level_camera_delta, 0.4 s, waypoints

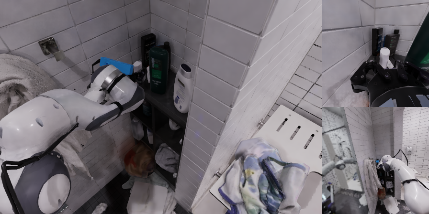R -106 621 751, 39 25 89, 92 0 -40, 56. Camera 824, 0 76 64, 100 0 0

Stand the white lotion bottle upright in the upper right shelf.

R475479434499503501499
